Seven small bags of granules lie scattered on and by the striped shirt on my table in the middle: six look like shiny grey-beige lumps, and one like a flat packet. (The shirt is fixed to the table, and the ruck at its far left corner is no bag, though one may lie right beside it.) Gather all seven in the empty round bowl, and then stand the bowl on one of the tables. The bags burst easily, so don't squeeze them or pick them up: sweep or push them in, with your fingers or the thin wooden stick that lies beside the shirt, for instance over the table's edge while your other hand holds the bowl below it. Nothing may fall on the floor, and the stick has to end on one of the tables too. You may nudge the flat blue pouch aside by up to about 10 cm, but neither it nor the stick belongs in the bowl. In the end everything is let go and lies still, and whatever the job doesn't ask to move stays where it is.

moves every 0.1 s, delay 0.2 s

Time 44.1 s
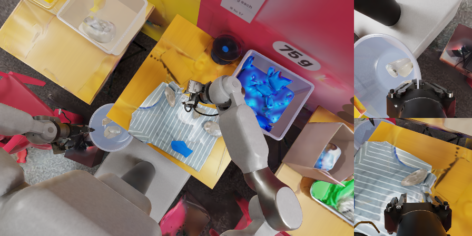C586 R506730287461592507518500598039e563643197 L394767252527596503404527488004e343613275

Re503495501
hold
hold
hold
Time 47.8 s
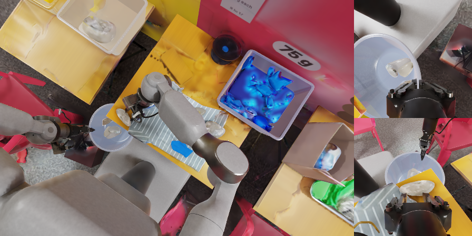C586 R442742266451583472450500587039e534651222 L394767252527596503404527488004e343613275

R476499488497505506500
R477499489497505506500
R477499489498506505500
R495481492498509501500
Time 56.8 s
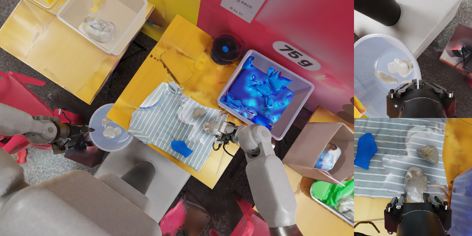C586 R545742252481598508536500593039e574636162 L394767252527596503404527488004e343613275

R467500508501492503500
R469500507501493503500
R469500505501494503500
R466500506500494504500
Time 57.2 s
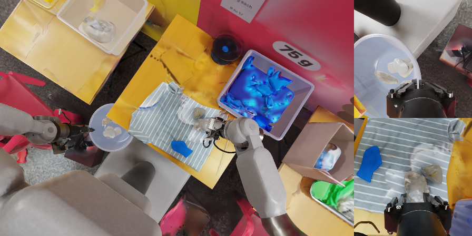C586 R533742255477597507526500597039e572640167 L394767252527596503404527488004e343613275

R468500505500495504500
R470501503500495505500e492512507
R466501503501495506500e491514506
R469501503501496505500
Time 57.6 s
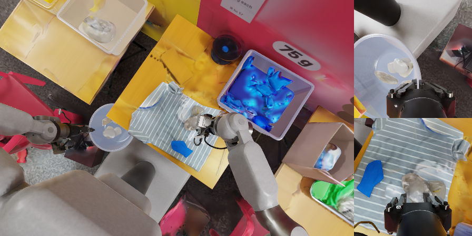C586 R520741258471595505517500599039e570644172 L394767252527596503404527488004e343613275

R470500503500496505500
R464500504500495506500
R469501501500496505500
R470502499500497505500
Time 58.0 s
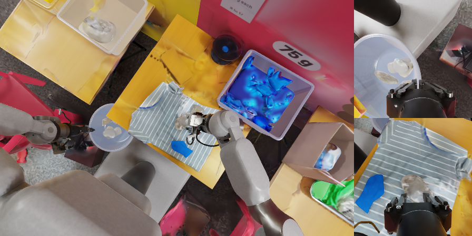C586 R509741260464593505512499599039e567647175 L394767252527596503404527488004e343613275

R466501501500496505500
R469501501500497505500
R470501500500497504500
R467502499500497504500
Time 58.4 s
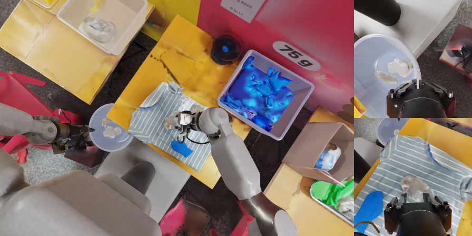C586 R494741261457590503506499600039e563652179 L394767252527596503404527488004e343613275

R469501500500497504500e488513506
R470501498499497504500e487514506
R465500500499497505500
R470500499500497504500
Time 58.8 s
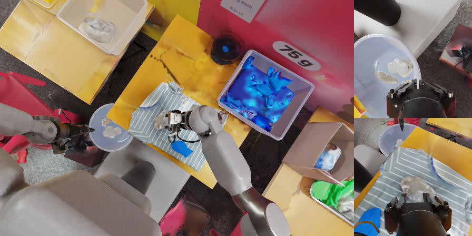C586 R483741262452588501502500600039e559656182 L394767252527596503404527488004e343613275

R471501498500497504500
R466501498499497505500
R469501497499497505500
R471501497500497504500
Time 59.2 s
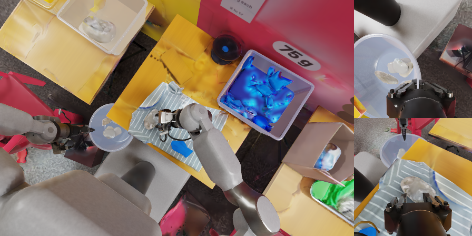C586 R472741262448585500499500600039e555659185 L394767252527596503404527488004e343613275

R466501497500497504500
R472501496499497503500
R475502496499498503500
R470501497499497504500
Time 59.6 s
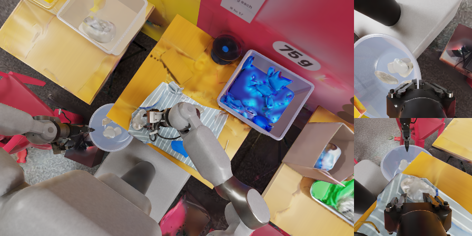C586 R459741261443582497494499600039e550662188 L394767252527596503404527488004e343613275

R464500495499496504500
R468501495499497504500e482511505
R471502495499498503500e483511504
R472501495499498503500
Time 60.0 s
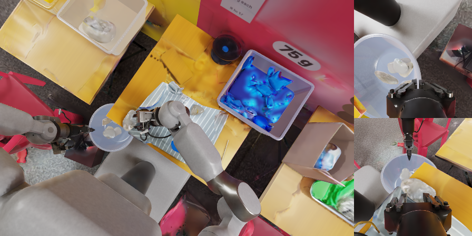C586 R446741261439579494490499599039e544666192 L394767252527596503404527488004e343613275

R473501495500497502500
R475503494499497502500
R475503494499497503500
R476502495499497503500
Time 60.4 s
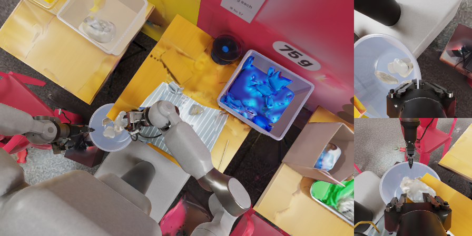C586 R436741259437577492487499599039e539669194 L394767252527596503404527488004e343613275

R493484496498503498500
R510466498497509495500
R516469501499508496492
R513482500500505498492
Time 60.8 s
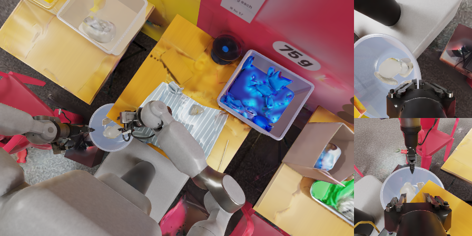C586 R433736258438578492492503600039e537669195 L394767252527596503404527488004e343613275

R511492498500504498495
R510493499500503498500
R507494500500502499500
R506495500499502499500
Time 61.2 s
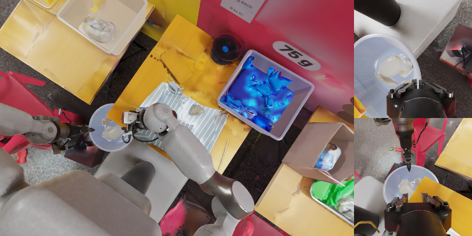C586 R438732258440580496498504600032e542668192 L394767252527596503404527488004e343613275

R505496499
R505496499500502499500
R506497499
R504496499500501499500
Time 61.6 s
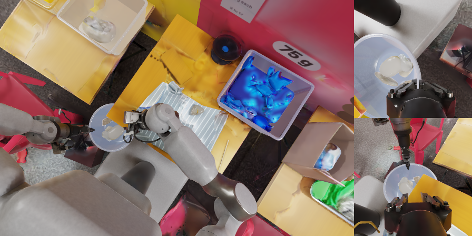C586 R442730259442581498502504600032e544667191 L394767252527596503404527488004e343613275

R502497499
R500498499
hold
hold
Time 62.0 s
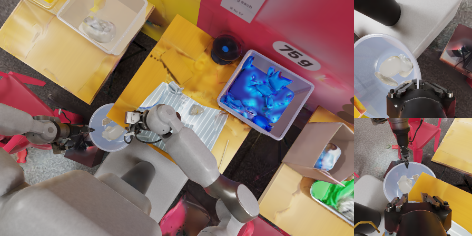C586 R443730259443582498503504600032e545666191 L394767252527596503404527488004e343613275

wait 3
R515500502500500496500
R530501505500499491500
R533500508501498490500
R531500507501498490500
R534502506501498489500
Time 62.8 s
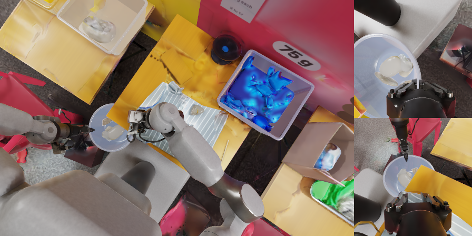C586 R451730260449586498503504600032e548663192 L394767252527596503404527488004e343613275

R536501507502498489500
R522500504501499493500
R521500503500498493500
R529501504500497491500
